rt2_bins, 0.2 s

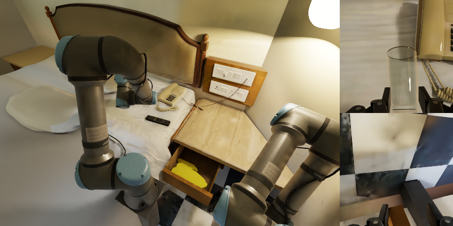R 197 -53 0, -37 52 -77, -93 -18 33, 54. L 538 598 340, 61 2 -79, 3 -100 1, 40. Camera -206 -9 1044, 65 35 -68, 47 -88 0

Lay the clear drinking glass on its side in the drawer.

0 128 128 128 128 128 128 100 132 128 126 128 140 128 95
